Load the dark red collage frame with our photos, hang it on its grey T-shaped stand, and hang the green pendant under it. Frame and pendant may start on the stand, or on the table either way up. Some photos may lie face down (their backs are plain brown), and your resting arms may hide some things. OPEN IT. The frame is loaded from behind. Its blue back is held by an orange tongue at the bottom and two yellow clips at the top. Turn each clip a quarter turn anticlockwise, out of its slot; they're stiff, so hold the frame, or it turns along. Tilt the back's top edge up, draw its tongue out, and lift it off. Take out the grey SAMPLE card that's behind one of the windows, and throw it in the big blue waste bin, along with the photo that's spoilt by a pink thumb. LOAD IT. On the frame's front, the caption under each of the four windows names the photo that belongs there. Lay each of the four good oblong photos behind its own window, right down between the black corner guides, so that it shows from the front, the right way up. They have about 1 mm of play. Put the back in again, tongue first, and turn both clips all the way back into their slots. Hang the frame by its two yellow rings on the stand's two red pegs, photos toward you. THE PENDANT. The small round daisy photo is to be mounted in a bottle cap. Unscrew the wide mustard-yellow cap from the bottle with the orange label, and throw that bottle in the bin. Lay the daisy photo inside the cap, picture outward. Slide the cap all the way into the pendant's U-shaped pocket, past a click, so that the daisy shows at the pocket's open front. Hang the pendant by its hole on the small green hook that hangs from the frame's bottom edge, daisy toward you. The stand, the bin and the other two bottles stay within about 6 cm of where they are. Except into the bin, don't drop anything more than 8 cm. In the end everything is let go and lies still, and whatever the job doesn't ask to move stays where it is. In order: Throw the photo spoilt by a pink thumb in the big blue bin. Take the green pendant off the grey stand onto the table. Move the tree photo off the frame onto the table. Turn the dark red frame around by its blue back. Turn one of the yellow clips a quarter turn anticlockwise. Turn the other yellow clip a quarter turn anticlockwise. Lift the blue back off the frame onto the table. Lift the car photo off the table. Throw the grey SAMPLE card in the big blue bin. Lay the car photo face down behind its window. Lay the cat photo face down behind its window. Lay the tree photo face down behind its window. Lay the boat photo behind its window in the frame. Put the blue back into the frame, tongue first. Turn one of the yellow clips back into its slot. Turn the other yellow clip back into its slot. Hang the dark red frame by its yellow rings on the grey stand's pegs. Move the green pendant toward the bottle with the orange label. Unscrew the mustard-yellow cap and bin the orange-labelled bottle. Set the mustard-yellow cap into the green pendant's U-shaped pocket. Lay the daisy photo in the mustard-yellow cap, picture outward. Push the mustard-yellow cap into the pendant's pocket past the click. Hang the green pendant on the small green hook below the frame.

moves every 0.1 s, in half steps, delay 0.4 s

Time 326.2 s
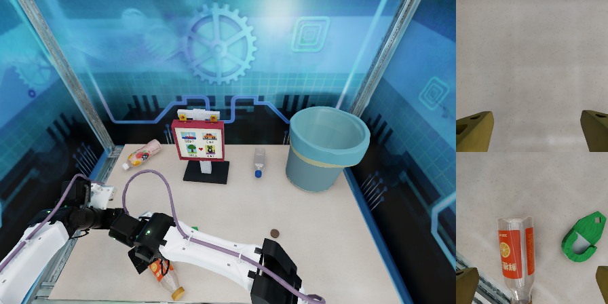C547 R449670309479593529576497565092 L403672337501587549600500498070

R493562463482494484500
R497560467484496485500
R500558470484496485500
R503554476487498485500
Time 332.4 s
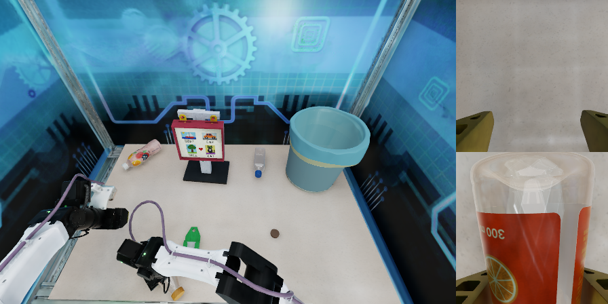C547 R448699302487598517574499567053 L403672337501587549600500498070

R494466503503500506490
R496456501503500506490
R497428506502502509490
R499404511501504510490
R510396532498512521490
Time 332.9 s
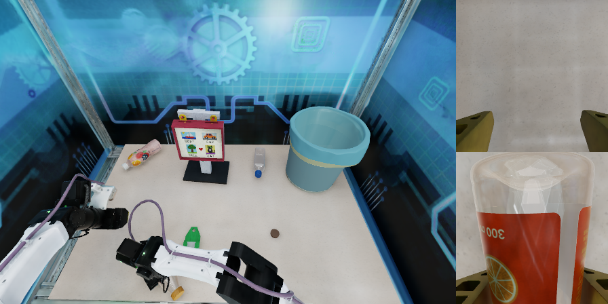C547 R448698302487598517574499567053 L403672337501587549600500498070

R519394548496520531490
R524408551496522531490
R525414564494526535490
R514420563494528541490
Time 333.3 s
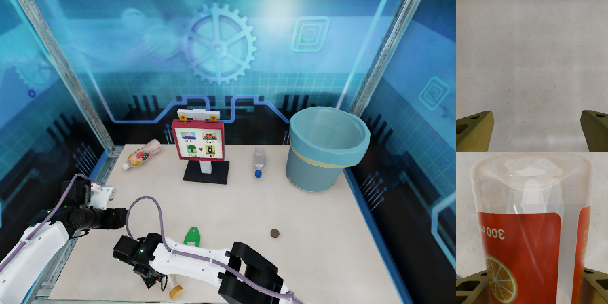C547 R447693302486598516574499567053 L403672337501587549600500498070

R506432551494522538490
R498428561494524541490 L521494497510504508500
R492422569494524544490 L543488494518508514500
R491426565494522541490 L547488492523508517500
